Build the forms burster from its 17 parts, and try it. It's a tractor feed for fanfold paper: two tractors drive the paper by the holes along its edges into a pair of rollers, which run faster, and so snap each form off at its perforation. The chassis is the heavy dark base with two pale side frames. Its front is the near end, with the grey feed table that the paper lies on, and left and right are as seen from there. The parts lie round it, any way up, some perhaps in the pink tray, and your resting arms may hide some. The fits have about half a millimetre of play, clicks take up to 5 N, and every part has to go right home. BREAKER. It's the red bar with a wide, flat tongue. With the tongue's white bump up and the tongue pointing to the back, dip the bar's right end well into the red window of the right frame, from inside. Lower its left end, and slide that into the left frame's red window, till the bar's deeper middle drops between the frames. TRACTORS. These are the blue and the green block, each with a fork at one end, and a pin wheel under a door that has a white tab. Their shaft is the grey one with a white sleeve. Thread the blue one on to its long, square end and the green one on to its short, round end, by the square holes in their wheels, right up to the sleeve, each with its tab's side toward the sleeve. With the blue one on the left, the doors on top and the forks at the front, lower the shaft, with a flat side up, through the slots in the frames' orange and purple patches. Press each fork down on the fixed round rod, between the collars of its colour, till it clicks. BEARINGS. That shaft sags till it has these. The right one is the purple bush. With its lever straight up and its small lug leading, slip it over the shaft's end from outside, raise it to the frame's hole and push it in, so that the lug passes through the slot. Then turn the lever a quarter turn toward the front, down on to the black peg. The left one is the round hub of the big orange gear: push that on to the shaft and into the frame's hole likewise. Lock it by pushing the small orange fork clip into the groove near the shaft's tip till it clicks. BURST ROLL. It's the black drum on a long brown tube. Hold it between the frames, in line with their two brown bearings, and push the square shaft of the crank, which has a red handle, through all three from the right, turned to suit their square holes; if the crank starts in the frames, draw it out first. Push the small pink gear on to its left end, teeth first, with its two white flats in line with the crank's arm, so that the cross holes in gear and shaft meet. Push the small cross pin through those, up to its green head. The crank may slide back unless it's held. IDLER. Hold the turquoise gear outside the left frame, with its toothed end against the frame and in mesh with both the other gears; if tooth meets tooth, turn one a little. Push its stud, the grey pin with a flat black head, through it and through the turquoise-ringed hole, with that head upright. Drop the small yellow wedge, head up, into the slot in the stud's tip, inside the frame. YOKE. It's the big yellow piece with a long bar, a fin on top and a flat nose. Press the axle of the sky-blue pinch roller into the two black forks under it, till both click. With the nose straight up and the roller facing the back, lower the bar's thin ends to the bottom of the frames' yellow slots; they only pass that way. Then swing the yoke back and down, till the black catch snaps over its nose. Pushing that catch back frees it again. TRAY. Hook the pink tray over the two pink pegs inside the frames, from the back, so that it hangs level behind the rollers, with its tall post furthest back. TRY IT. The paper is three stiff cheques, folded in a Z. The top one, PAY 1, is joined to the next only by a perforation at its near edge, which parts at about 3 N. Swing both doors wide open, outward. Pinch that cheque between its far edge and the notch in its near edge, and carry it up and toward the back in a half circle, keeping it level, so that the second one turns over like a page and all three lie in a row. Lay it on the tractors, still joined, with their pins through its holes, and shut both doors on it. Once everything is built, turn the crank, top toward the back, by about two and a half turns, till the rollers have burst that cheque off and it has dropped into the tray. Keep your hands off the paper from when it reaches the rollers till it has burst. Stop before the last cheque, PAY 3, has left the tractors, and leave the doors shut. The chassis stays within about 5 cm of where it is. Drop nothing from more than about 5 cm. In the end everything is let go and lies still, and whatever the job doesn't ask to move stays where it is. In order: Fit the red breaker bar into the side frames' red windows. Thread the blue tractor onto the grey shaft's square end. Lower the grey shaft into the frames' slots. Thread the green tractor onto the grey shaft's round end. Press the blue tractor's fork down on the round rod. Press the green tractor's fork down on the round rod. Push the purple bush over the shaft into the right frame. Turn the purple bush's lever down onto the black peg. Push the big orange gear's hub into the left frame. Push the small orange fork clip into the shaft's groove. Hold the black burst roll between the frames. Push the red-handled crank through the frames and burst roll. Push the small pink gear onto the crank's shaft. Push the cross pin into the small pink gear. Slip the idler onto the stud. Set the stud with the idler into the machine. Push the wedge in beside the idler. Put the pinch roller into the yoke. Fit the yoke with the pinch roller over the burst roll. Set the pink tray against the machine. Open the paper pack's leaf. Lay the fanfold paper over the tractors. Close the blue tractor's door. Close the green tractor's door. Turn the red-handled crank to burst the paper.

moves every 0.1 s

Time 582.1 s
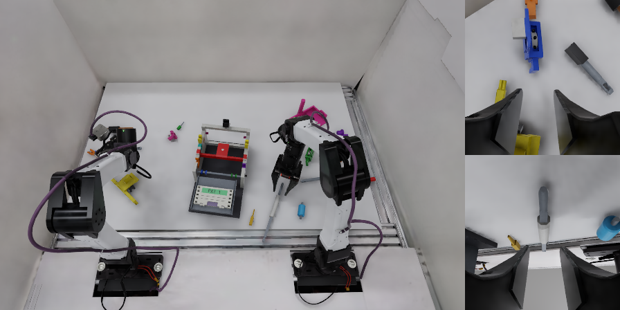C558 R542726352490594467594497465034 L388723385436565541558506581039

L489508504502497503500
L491508505501498503500
L492509504500499503500
L491510502499499503500
